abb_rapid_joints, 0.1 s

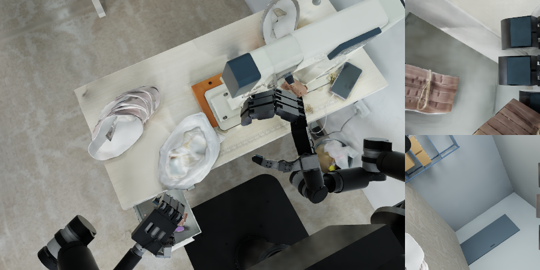R joints 113 -73 -144 -101 72 -61 -32, 294 -39 447, 26 92 -31, -96 20 -21, 80, tips -112 -54 138, -135 -143 137, -110 -163 136, -85 -182 129. L joints -130 -55 68 87 92 -99 63, 255 256 -2, 32 -1 -95, 85 -44 29, 33, tips -110 63 133, -114 119 129, -77 121 129, -54 139 121. Camera 164 165 1211, 26 -12 -96, -43 -90 0
T_ROB_R: MoveAbsJ [112.6,-73.3,-144.2,-101.4,72.4,-61.4,-32.0], vmax, fine, tool0;
T_ROB_R: g_MoveTo 80.1;
T_ROB_R: Set_thumb [-111.9,-54.1,138.0];
T_ROB_R: Set_index [-135.0,-143.4,136.7];
T_ROB_R: Set_middle [-109.9,-163.4,136.3];
T_ROB_R: Set_ring [-84.8,-181.8,128.7];
T_ROB_L: MoveAbsJ [-130.4,-55.4,67.6,87.1,91.6,-98.9,62.8], vmax, fine, tool0;
T_ROB_L: g_MoveTo 33.0;
T_ROB_L: Set_thumb [-110.1,63.3,132.7];
T_ROB_L: Set_index [-114.1,118.9,129.1];
T_ROB_L: Set_middle [-76.8,121.3,128.6];
T_ROB_L: Set_ring [-53.6,139.2,120.8];

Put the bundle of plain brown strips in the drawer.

T_ROB_R: MoveAbsJ [112.6,-73.5,-144.2,-100.8,72.4,-61.7,-31.9], vmax, fine, tool0;
T_ROB_R: g_MoveTo 79.4;
T_ROB_R: Set_thumb [-112.3,-54.9,137.5];
T_ROB_R: Set_index [-135.6,-144.1,136.5];
T_ROB_R: Set_middle [-110.1,-163.6,136.3];
T_ROB_R: Set_ring [-85.1,-182.3,128.6];
T_ROB_L: MoveAbsJ [-128.3,-56.2,66.8,83.6,91.2,-99.4,61.1], vmax, fine, tool0;
T_ROB_L: g_MoveTo 31.8;
T_ROB_L: Set_thumb [-110.2,63.3,132.7];
T_ROB_L: Set_index [-114.1,118.9,129.7];
T_ROB_L: Set_middle [-77.2,121.9,128.8];
